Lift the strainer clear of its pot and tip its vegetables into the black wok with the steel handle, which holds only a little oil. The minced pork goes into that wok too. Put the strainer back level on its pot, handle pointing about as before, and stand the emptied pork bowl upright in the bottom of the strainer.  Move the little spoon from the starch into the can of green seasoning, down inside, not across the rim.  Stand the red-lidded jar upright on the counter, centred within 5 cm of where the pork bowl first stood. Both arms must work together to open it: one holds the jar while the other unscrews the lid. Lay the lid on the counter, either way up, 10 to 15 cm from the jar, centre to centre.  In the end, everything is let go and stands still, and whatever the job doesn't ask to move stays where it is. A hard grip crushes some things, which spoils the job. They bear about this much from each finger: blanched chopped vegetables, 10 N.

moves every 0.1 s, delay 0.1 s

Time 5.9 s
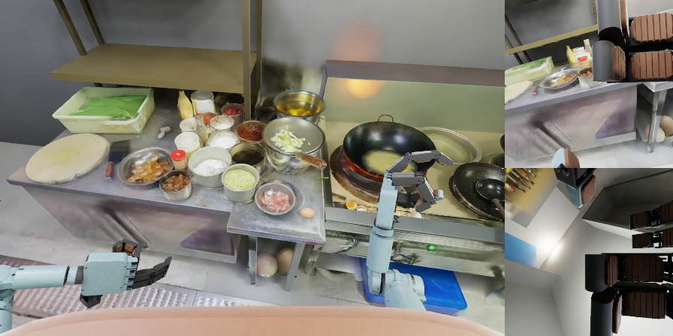C545 R602598340592474472521596482065e567616263 L407675330464546581593509536147e392630247 E500545

B516509517
B516510516
B516510516
B516510517
B516510517
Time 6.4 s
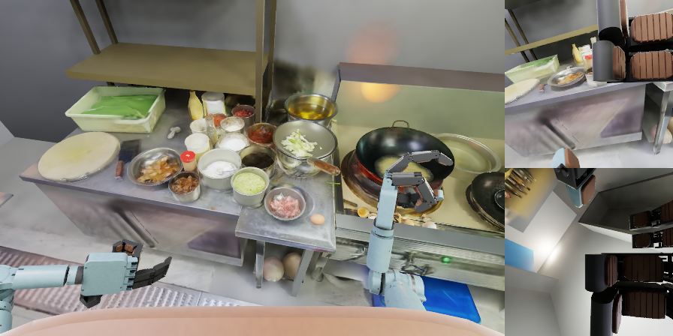C545 R601598339592474472521596482065e566617262 L406676329464546581593509536147e391630245 E500545

B516509517
B516509517
B516509517
B516509517
B516510516
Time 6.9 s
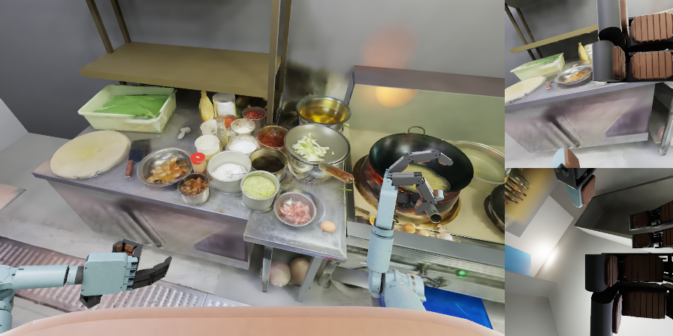C545 R602597337592474471521596482065e568615261 L408674328464546581593509535147e392629245 E500545

B516510517
B516510516
B516509517
B516509517
B516509517
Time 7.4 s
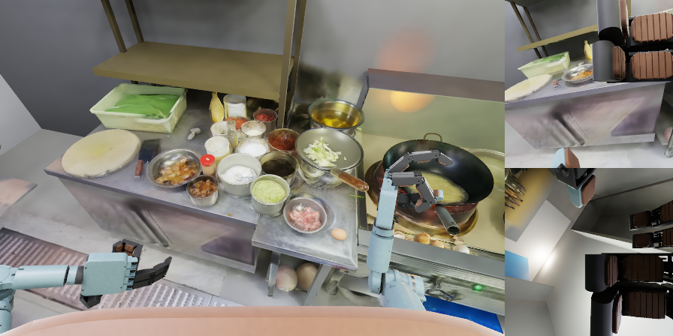C545 R600596339592474472521596482065e566614262 L406673328464546581593509536147e391628245 E500545

B516510517
B516510517
B516510517
B516509517
B516509516
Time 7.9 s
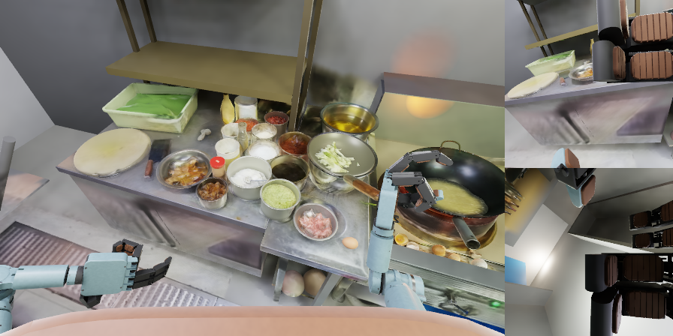C545 R604598338592474471521596482065e569617261 L409676329465546582593509535147e394630246 E500545

B516509516
B517509516
B517509517
B517509517
B516510517
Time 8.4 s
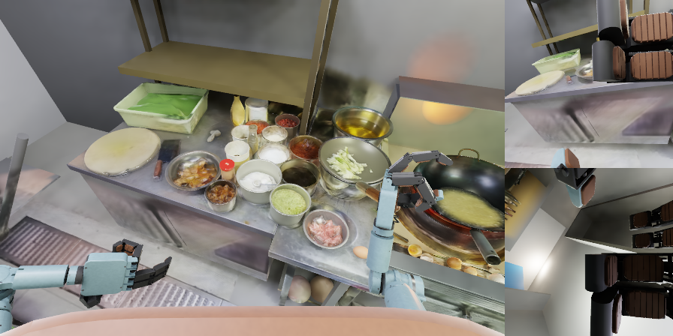C544 R598597339592474470521596482065e562616263 L403675332465546582593509534147e387629249 E500545

B516510517
B516510517
B516509517
B516509516
B516509516
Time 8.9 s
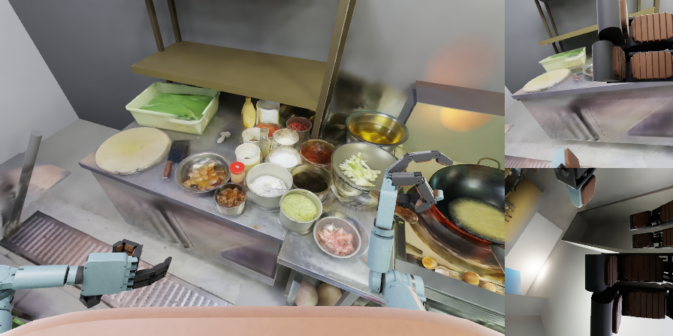C544 R602597339592474471521596482065e567616262 L408675329464546581593509535147e392629246 E500545

B516509517
B516509517
B516509517
B516509517
B516510517
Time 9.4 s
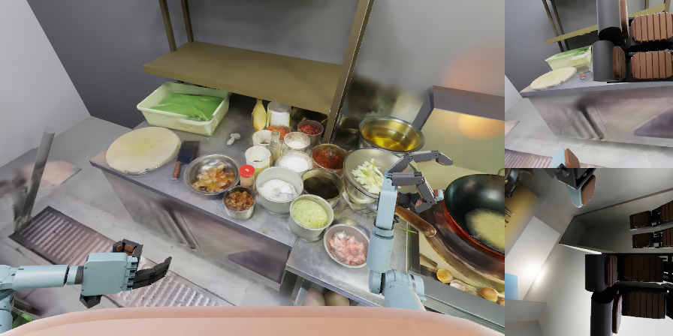C544 R603594340592474472521596482065e569613263 L409672329464546581593509536147e394626246 E500545

B516510517
B516510517
B516509516
B516509516
B516509516
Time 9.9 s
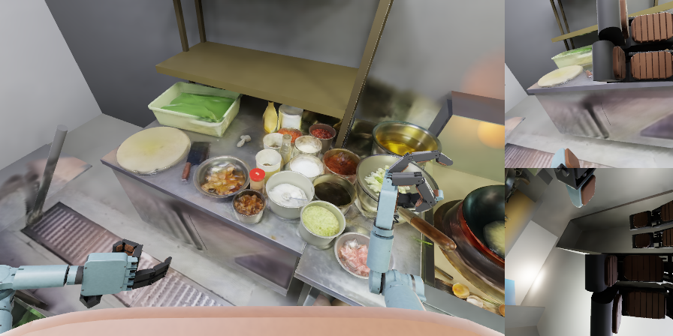C545 R600596332592474472521596482065e566614256 L406673322464546581593509536147e390628239 E500545

B516509517
B516509517
B516509517
B516509517
B516509517
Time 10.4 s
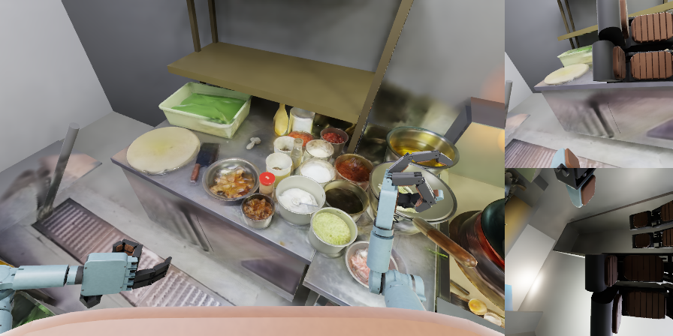C545 R600597337592474471521596482065e566615260 L406674327464546582593509535147e390629244 E500545

B516509517
B516509516
B516509517
B516509517
B516509517
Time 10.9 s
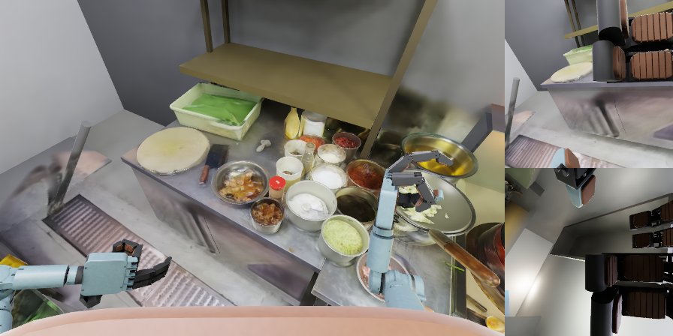C545 R603596337592474471521596482065e569615261 L409674328465546582593509535147e393628245 E500545

B516509517
B516509516
B516509516
B516509516
B516509517
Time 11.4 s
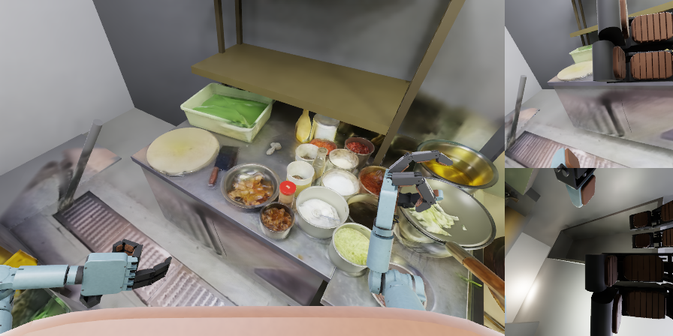C545 R602599337592474471521596482065e567618260 L407677328465546582593509535147e392631245 E500545

B516509517
B516509517
B517509517
B517509517
B517509517
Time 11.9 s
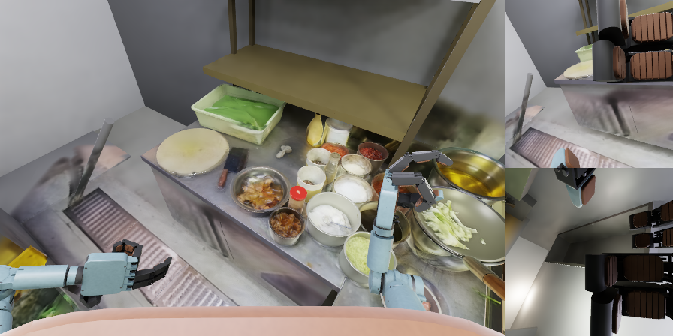C545 R599598340592474471521596482065e564616263 L404676330464546581593509535147e389630247 E500545

B516509517
B516509517
B516509517
B516509517
B516509516
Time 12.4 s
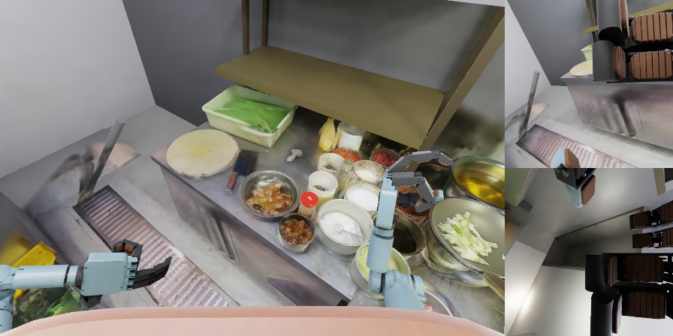C545 R600592343592474472521596482065e566611266 L406670333464546581593509536147e391624250 E500545

B516509516
B512507512
B507504508
hold
hold
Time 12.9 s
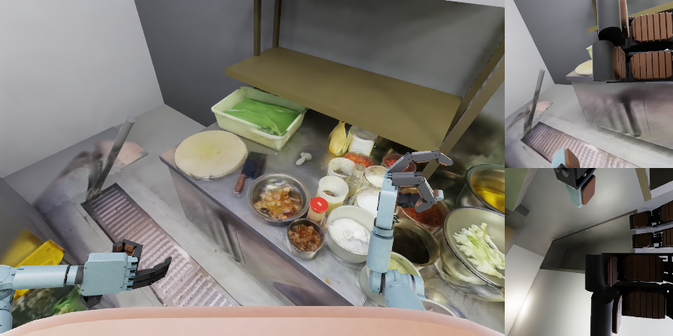C546 R601599336592474471521596482065e567617259 L407676327465546582593509535147e392631244 E500545

hold
hold
hold
E190491
E190491
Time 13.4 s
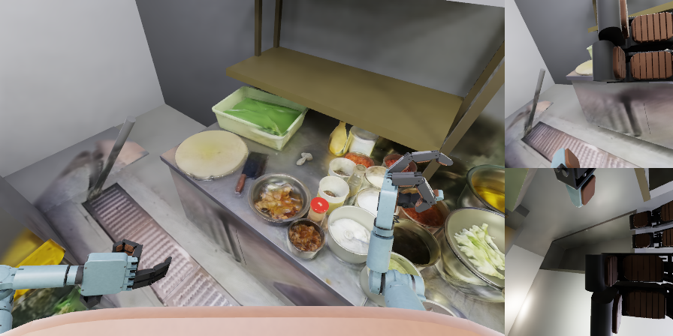C546 R602599336592474471521596482065e567617259 L407676327465546582593509535147e392631244 E494545

E238497
E308500
E380500
E451500
E490500
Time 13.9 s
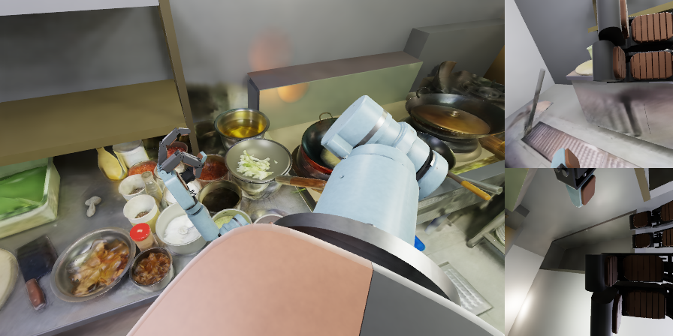C544 R463598374571474565526596509065e512616305 L373676201412546510516509598147e437630146 E440543

hold
hold
R505504506496503502500
R510509513493506505500
R520518525486510511500
R529526536479514515500
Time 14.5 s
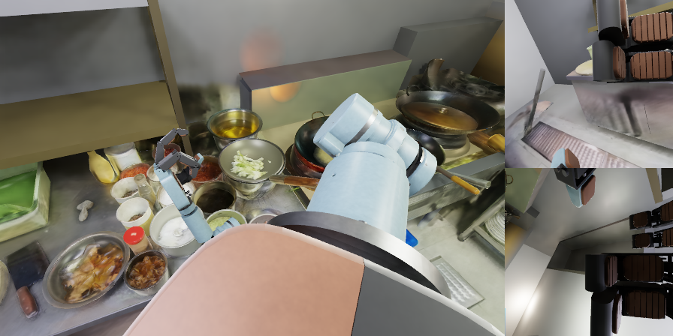C544 R462601377575485564520598500065e508615306 L374676197411546508513509599147e440630144 E438543

R532529540476517517500
R533529541476518518500
R533529541476517518500
R534530541476517518500
R535532535477518518500
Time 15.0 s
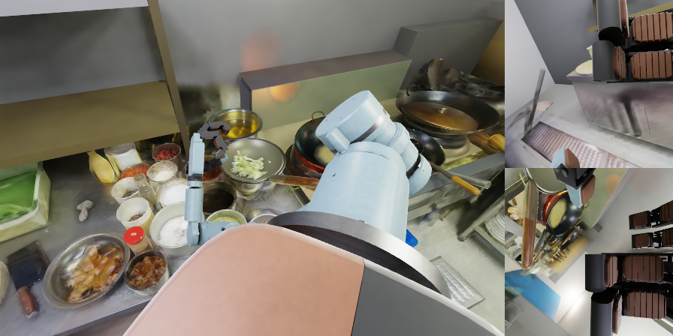C544 R481618400588536532481587455064e499609312 L374676197411546508513509599147e440630144 E438543

R535534530477518519500
R537538522479518521500e488488514
R539541515481518522500e491491516
R539542514481518521500
R540543513480519521500
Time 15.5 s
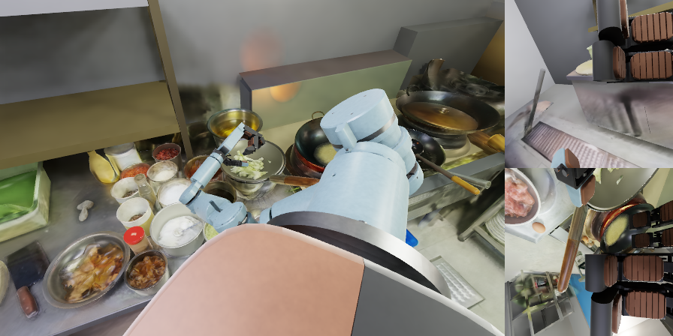C544 R502640413568571480435546440064e491602320 L374676197411546508513509599147e440630144 E438543

R539542513481518521500
R538540512482517521500
R527528509488512515500
R516516506494508509500
R507508503497504504500
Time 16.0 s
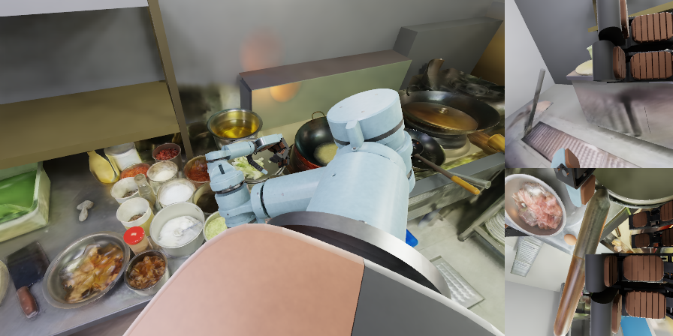C543 R521659420531575442411502455064e489595337 L375674197411546507513509599147e441629144 E438543

R502501501
hold
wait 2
R501504496
R503508493
R505514487
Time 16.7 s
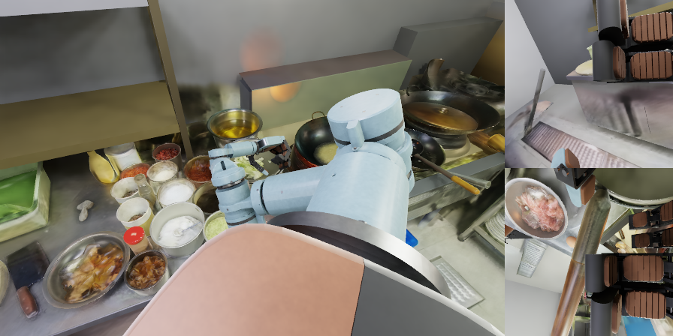C543 R522662419528575440410499457064e489595338 L375674197411546507513509599147e441629144 E438543

R507519483
R506518484
R505515486
R504511490
R503506494
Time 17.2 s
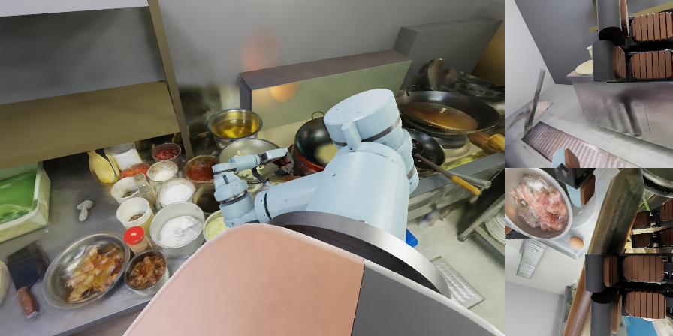C543 R525670412528575440410499457064e491599333 L375674197411546507513509599147e441629144 E438543

R502503497499500500460
R501501499499500500460
R500500500500500500473
R500500500500500500474
R500500500500500500476
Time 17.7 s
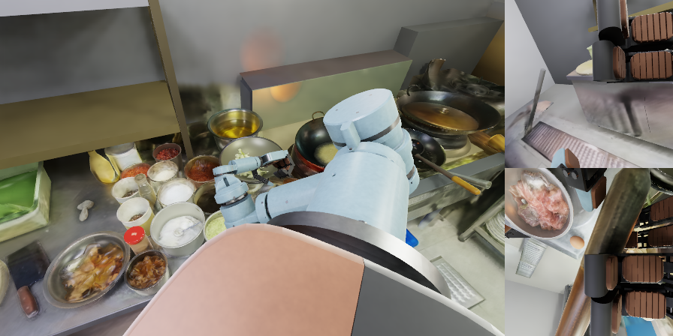C543 R525671411529574440410499456030e491599332 L375674197411546507513509599147e441629144 E438543

R500500500500500500476
R500500500500500500476
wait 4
R500497500
R500493500
R500485501
R500479502
R500476503501500501490
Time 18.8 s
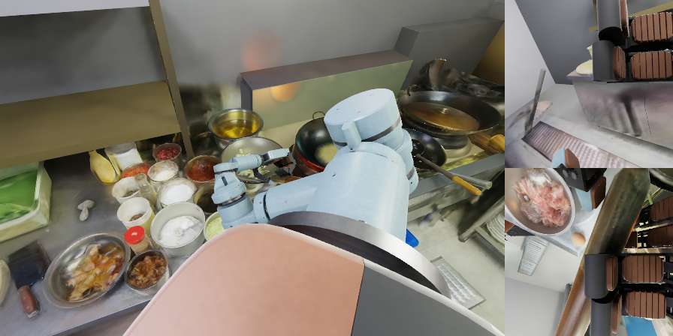C543 R526667410529573438410499457030e490598331 L375674197411546507513509599147e441629144 E438543

R500474503
R499475502501500501490
R499477502e496495491
R500483501501499501490e500500493
R500490502
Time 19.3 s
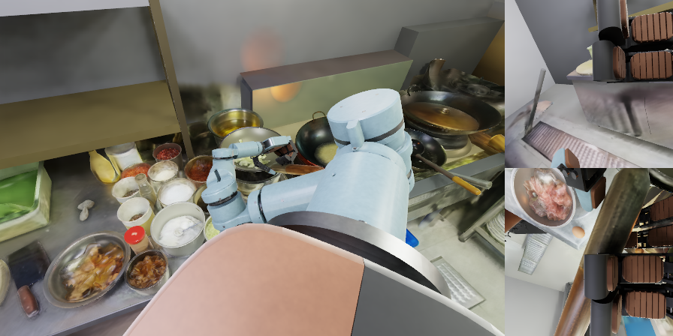C543 R526655411528574439410498456030e486593328 L375674197411546507513509599147e441629144 E438543

R499495501
hold
hold
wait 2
R504499501
R508499501
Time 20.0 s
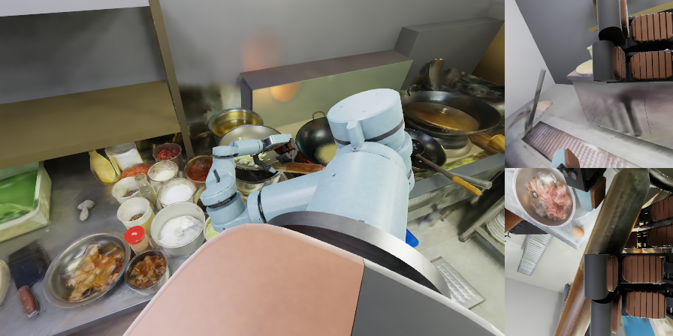C543 R526653412528575440411497455030e486593326 L375674197411546507513509599147e441629144 E438543

R516498502
R524497503499499499490
R534496505e507510502
R541495506499499499490e508511506
R548494507
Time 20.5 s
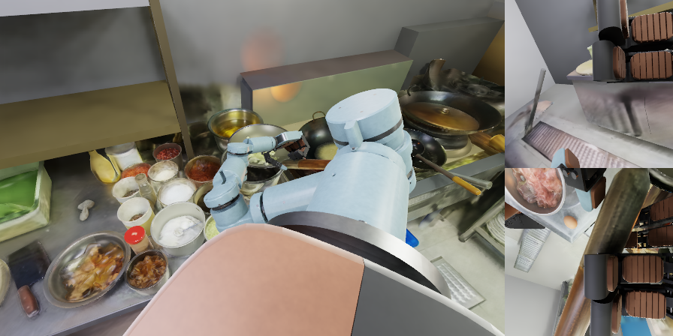C543 R539652414530573439412498453030e487595328 L375674197411546507513509599147e441629144 E438543

R552494507499499499490
R554493507498499499490
R554493508499499499490
R554493508499499499490
R555493507499499499490
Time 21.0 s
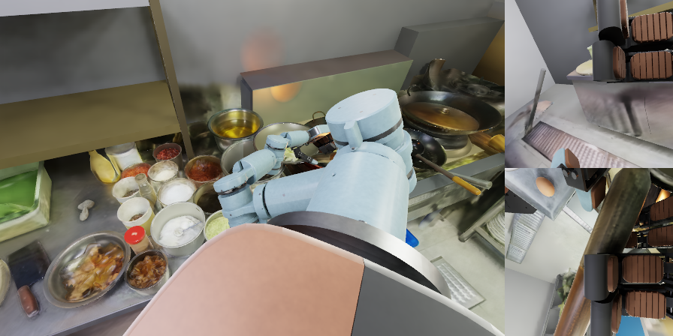C543 R568649418535570438414498450030e491596339 L375674197411546507513509599147e441629144 E438543

R554493508499499499490
R554492507
R553490508499500499490
R552488509498499499490
R550485510498499499490
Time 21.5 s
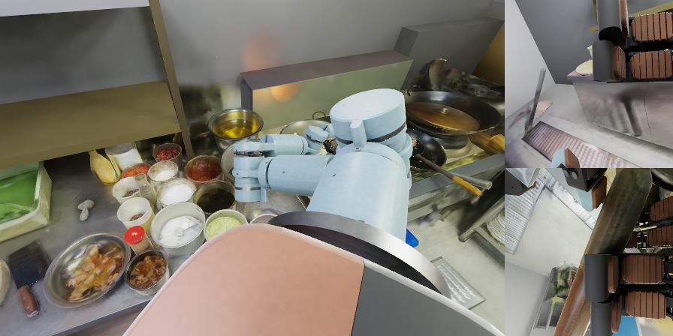C543 R597644424539567437415499447029e500592362 L375674197411546507513509599147e441629144 E438543

R549483510497499497490e535501529
R549479512493498492490e535510519
R551474511488497486490
R546471515489497486490
R544469516488497486490
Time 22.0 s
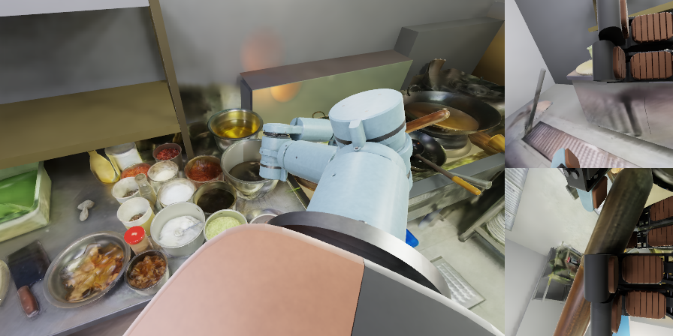C543 R623633431551552431418503443029e518589378 L375674197411546507513509599147e441629144 E438543

R544467516488497487490
R543466517489497487490e537496513
R539466518489498487490e536496510
R537464519487497485490
R519469525489493485490
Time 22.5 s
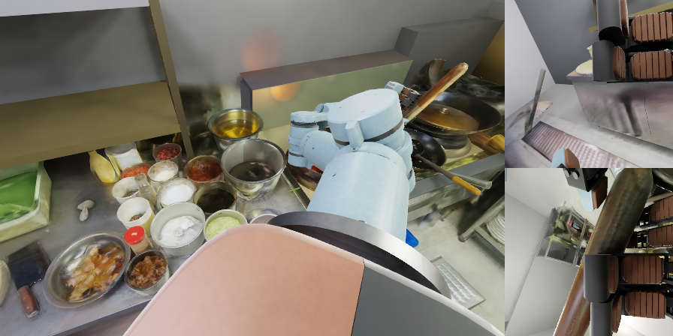C543 R645615441564519426424510436029e535586385 L375674197411546507513509599147e441629144 E438543

R502474530491490485490
R488476535491489484490
R480477537491488484490
R477479538492488484490
R477478538492488483490
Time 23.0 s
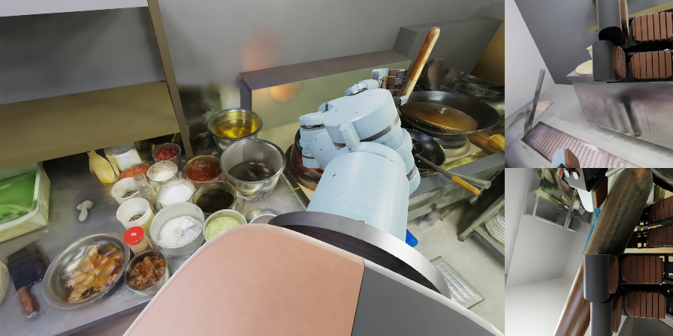C543 R642601459578486440442518421028e541588385 L375674197411546507513509599147e441629144 E438543

R481481533492489486490
R484483528493491488490
R489488519496494491490
R494493511498497495490
R498496505498499498490
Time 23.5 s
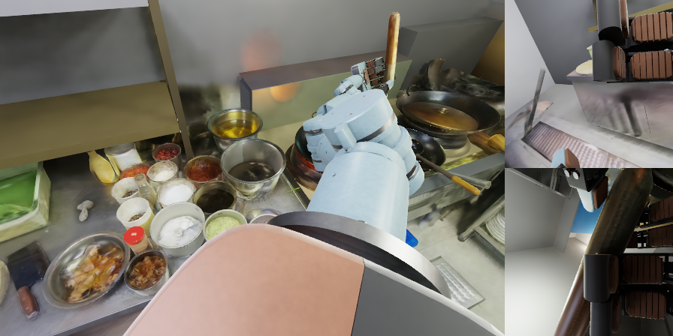C543 R633592474581461456461519410028e545590384 L375674197411546507513509599147e441629144 E438543

hold
Re503504498
Re503505497
R500496500499499497490
hold
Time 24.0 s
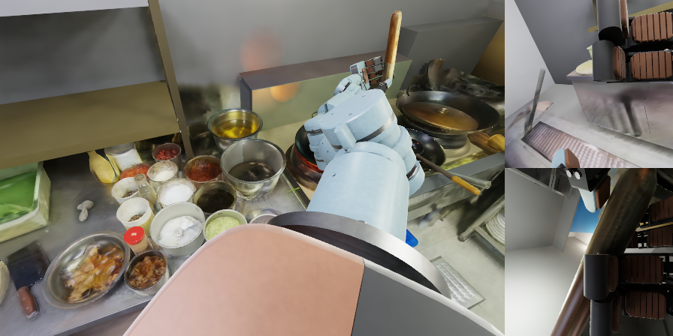C543 R632592475582462457461519410027e545589384 L375674197411546507513509599147e441629144 E438543

R501497500498500498490
R500499500
hold
hold
hold
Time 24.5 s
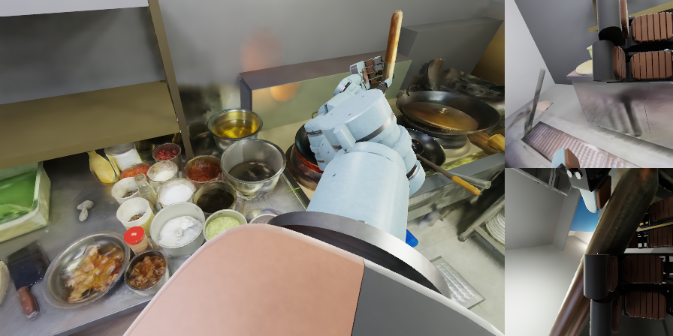C543 R632592475582461457462519410026e546590384 L375674197411546507513509599147e441629144 E438543

hold
hold
R505499495501501502490
R509498490502503505490
R519495480504507510490
